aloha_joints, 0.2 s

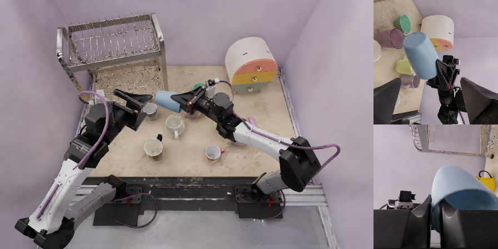R joints 41 83 54 30 -11 87, 308 54 313, 62 79 0, 5 -4 -100, 8. L joints -27 43 59 -32 -6 -78, 243 158 350, 89 -35 -28, 17 -32 93, 89. Camera -169 15 954, 49 -1 -87, 0 -100 1
[-0.477, 0.756, 1.029, -0.554, -0.102, -1.359, 1.00, 0.721, 1.450, 0.934, 0.530, -0.186, 1.514, 0.09]

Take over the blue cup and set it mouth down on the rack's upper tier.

[-0.496, 0.780, 1.017, -0.524, -0.141, -1.415, 1.00, 0.723, 1.503, 0.903, 0.782, -0.183, 1.637, 0.00]
